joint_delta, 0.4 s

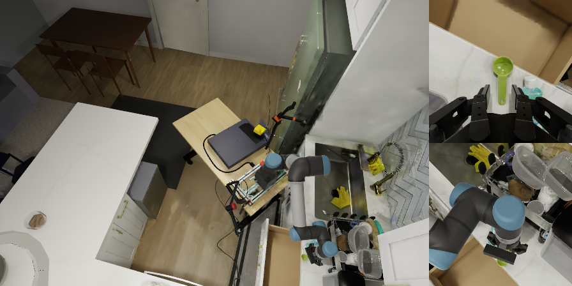R joints -212 -58 92 -124 -90 83, 623 -238 73, 0 -1 -100, -91 42 -1, 34. Camera 380 -864 1732, -43 34 -84, 61 79 0

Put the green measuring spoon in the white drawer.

R502537524440500505500
